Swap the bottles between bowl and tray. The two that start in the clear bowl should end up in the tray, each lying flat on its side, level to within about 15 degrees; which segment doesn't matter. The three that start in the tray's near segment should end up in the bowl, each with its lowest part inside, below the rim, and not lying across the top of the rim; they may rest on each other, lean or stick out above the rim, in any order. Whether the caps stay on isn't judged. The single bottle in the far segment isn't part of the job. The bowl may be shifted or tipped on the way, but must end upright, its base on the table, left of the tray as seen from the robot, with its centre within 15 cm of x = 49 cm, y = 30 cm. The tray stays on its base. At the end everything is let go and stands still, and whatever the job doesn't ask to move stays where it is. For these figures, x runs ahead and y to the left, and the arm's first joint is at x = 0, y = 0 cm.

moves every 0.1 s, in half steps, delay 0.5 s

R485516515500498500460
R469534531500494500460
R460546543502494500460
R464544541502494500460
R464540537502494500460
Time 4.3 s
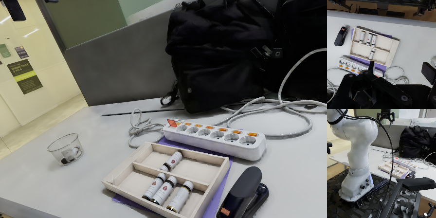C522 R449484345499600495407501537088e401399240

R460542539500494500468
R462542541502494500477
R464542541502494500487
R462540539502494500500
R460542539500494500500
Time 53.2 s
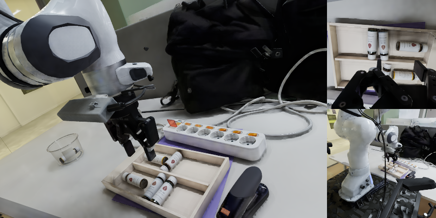C522 R466568348500600500418500557064e436406300

R509500493
R509502493
R511502491
R513500491
R507498495
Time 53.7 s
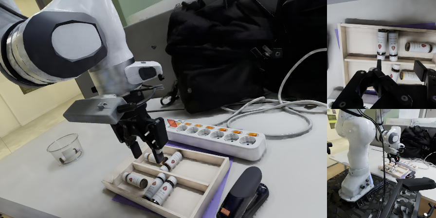C522 R471568345500600500418500557064e438406298

hold
hold
hold
hold
R491520489500496500500
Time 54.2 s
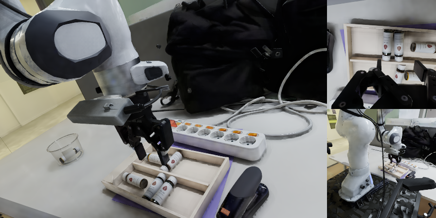C522 R474568343500600500418500557064e439406298

R486540479
R488556479
R495550488502498498500
R501534494
R500526498
R502524502
R502524502
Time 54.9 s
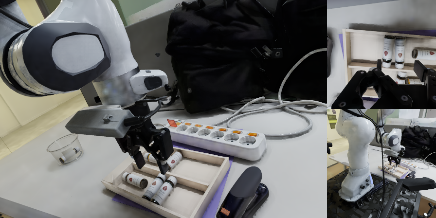C522 R472573340499600500417500556064e442408300

R502518502
R502514500
R502514500
R502516500
R502516502
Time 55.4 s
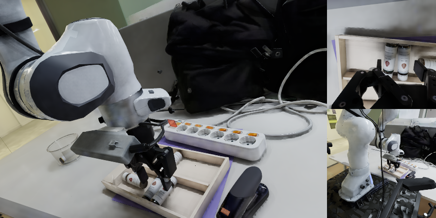C522 R471582339500600500417500555064e447414307

R502510502
R502506502
hold
R502502500500500500460
R502502500498500500460
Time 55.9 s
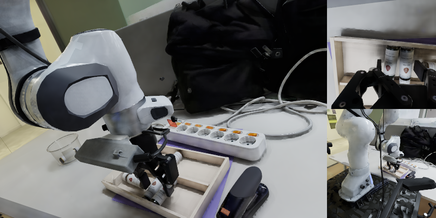C522 R471585338500600500417500555064e449418309

R502502500498500500460
R500502500500500500460
R500502500500500500460
R500502500500500500460
R500502500500500500460
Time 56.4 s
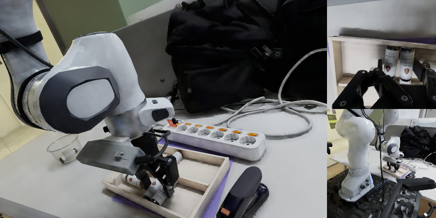C522 R471586339500600500417500555056e450419310

R500478500
R500456500
R489422505
R481406510
R462426525
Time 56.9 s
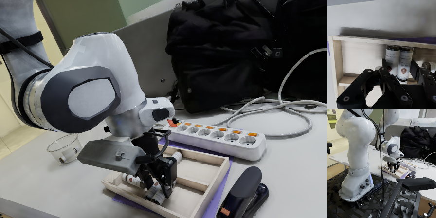C522 R471586339500600500417500555046e449418309

R451454534
R466486523
R470492523
R465492531
R441490549
